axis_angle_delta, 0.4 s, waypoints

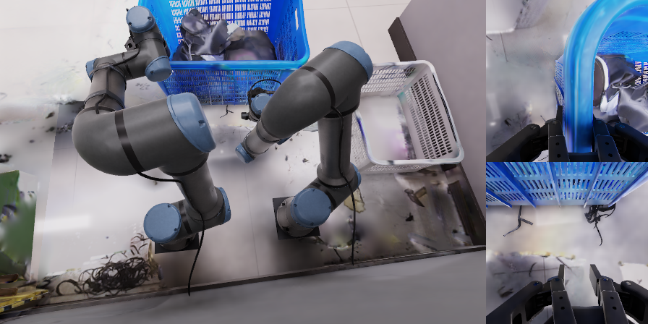R 478 -132 126, 34 -3 -94, -7 -100 0, 35. L 610 218 350, 25 -2 -97, 96 -7 25, 29. Camera -110 26 1204, 33 -7 -94, -11 -99 4

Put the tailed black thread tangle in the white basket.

right position: 0.0 0.0 0.0; rotation: 0.51 0.80 0.32 0.1; gripper: 3.4
left position: 2.0 -0.2 2.5; rotation: -0.08 -0.65 -0.76 0.6; gripper: 0.0
